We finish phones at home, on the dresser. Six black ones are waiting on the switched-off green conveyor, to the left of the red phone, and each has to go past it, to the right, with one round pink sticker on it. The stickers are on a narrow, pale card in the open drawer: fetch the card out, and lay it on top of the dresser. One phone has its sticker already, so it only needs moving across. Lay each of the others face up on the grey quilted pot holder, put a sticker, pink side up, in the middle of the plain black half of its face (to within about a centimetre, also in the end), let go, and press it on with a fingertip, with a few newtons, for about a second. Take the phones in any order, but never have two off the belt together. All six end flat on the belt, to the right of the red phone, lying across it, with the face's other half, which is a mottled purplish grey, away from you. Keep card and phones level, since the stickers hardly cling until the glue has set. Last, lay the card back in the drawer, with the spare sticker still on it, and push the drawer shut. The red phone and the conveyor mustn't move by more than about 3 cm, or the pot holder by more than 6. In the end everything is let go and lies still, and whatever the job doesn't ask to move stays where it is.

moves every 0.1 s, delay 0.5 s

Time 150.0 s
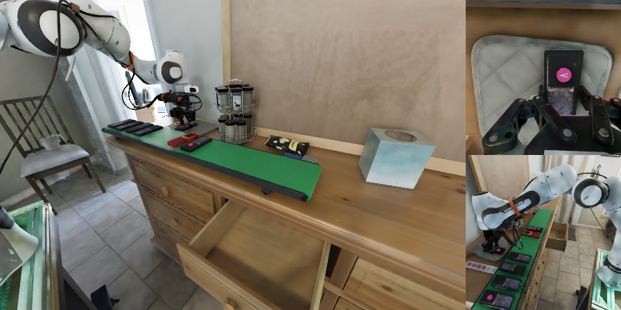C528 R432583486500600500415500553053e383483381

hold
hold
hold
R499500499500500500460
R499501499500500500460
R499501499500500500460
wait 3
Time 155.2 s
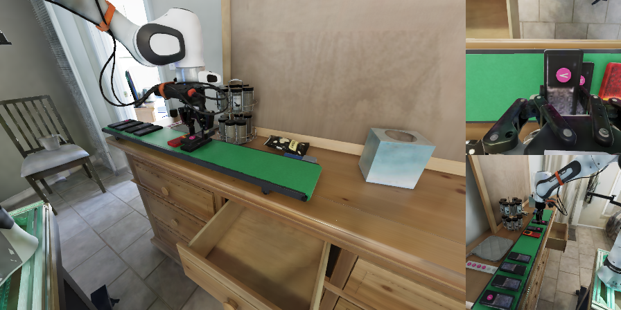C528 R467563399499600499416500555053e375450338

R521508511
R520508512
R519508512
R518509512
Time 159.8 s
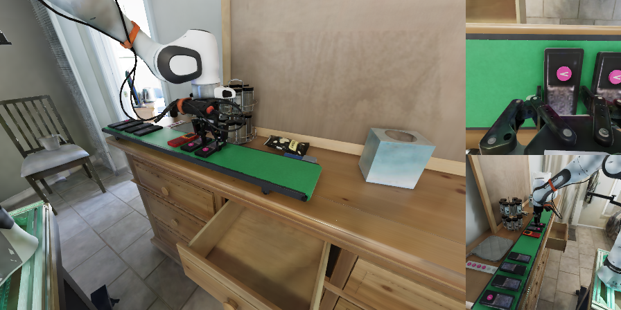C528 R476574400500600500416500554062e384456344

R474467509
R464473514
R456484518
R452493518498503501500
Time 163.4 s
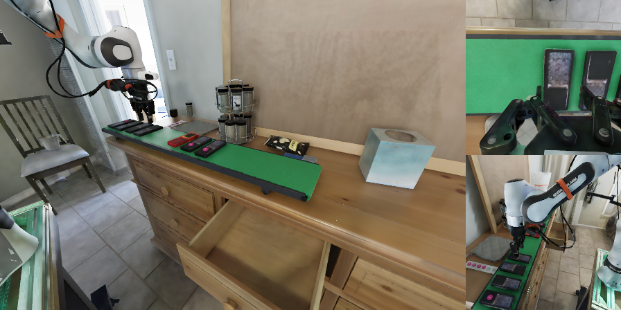C528 R396564452497600501416497554062e361449348

R503508498499502497500
R503506497499502497500
R503504496499502497500
R503502496499502496500
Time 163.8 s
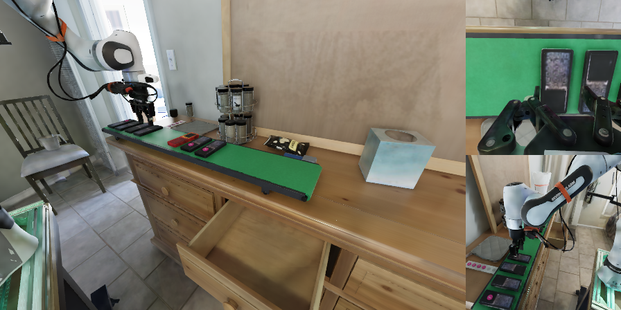C528 R396567453497600501416497554067e362450350

R503502496499502496500
R503502496499502496500
R501502496499502497500
R500502496
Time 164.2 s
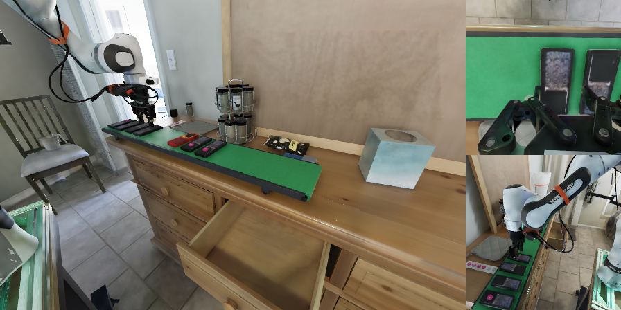C528 R396568453497600501416497554067e362451350

R500501497
R501500497
R501499498
R501498498
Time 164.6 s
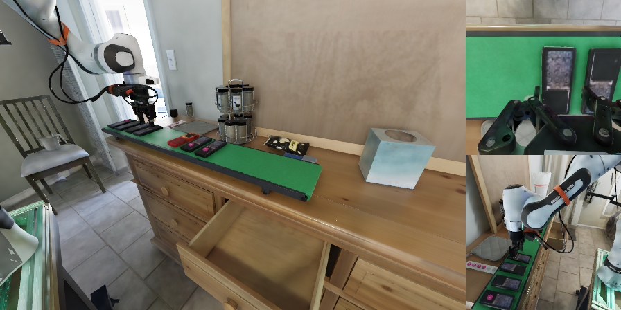C528 R396569453499600500416499555067e362451351

R501498498
R501498499
R500498499
R499498499
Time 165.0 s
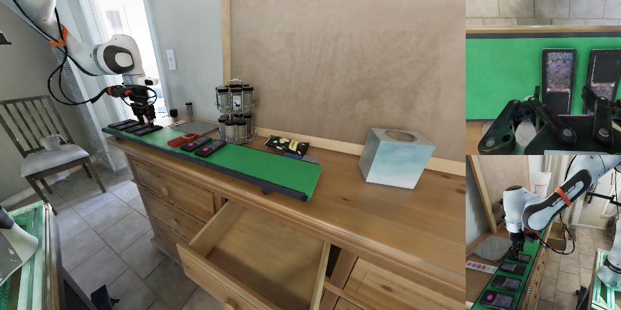C528 R396569453500600500417500556067e362451351

hold
hold
hold
hold
hold
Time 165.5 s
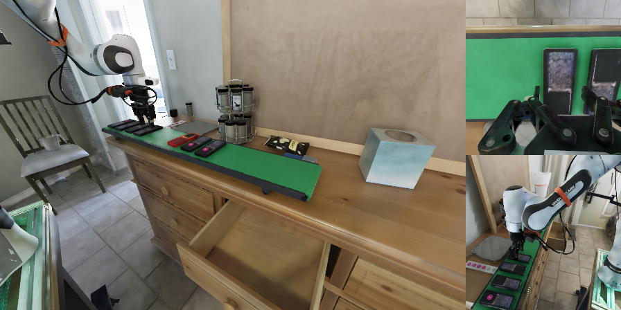C528 R397569453500600500417500556067e362450350

R500504500
R499506500
R499508500
R500510501
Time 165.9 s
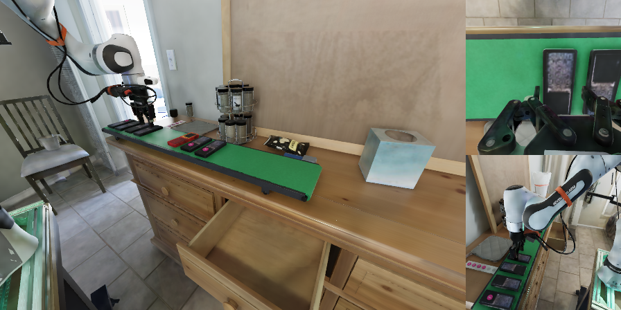C528 R396569452500600500417500556067e362450350

R500510502
R501511503
R501511503
R501511504
R501510505
R501508505
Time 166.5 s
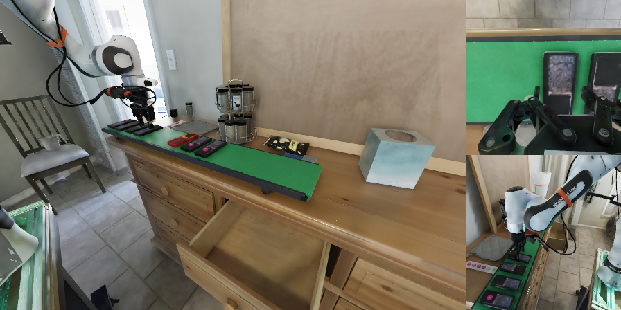C528 R396570451500600500417500556067e362450350

R502507505
R502506505
R502505505
R502505505
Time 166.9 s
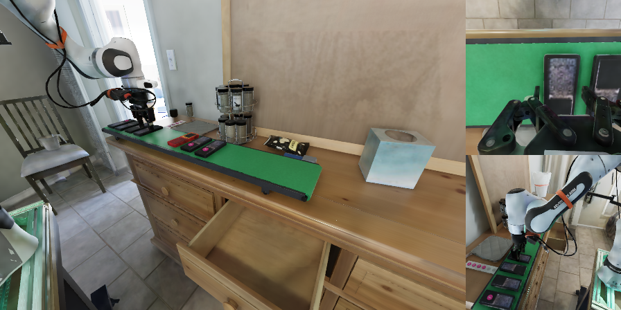C528 R396572451500600500417500556067e362450350

R501505505
R501503504
R501501504
R501499504
R501498503
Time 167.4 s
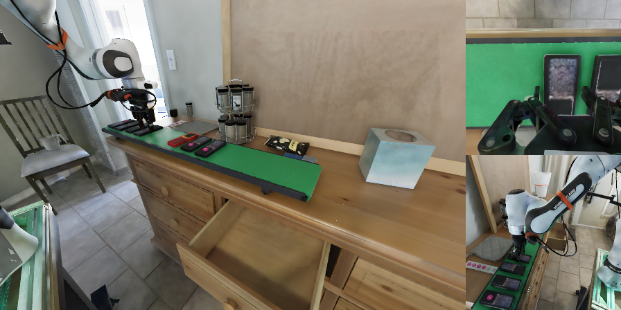C528 R396573451500600500417500555067e362451351

R501498502
hold
hold
hold
